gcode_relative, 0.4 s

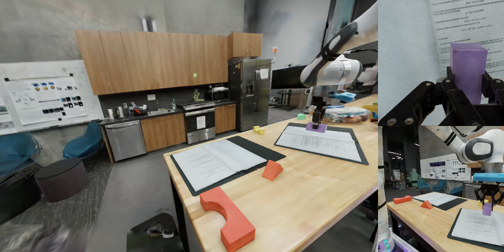R 331 -428 92, 1 1 -100, -4 100 1, 31. Camera 152 499 369, 81 -51 -30, -56 -82 -10

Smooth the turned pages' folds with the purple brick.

G91 G1 X-41.2 Y-23.0 Z0.0 A0.5 B0.0 C2.6 S0.2
